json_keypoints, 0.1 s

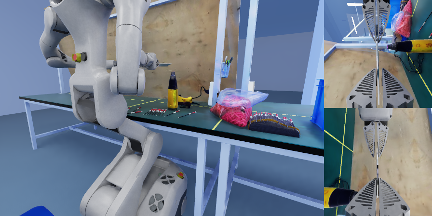R 513 7 344, 97 23 0, 0 -1 100, 5. L 569 114 339, 60 -80 -1, -1 0 -100, 17. Camera -435 -601 253, 84 50 -20, 51 -86 0
{"right": {"points": [395.9, -20.5, 344.9, 512.8, 6.7, 332.2, 512.9, 6.6, 356.8]}, "left": {"points": [497.4, 209.7, 339.6, 569.1, 113.5, 320.4, 569.4, 113.5, 357.5]}}

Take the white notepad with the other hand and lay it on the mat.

{"right": {"points": [395.9, -20.4, 344.8, 512.8, 6.8, 334.5, 512.8, 6.7, 354.5]}, "left": {"points": [505.4, 202.9, 342.4, 577.1, 106.7, 322.9, 577.2, 106.7, 361.2]}}
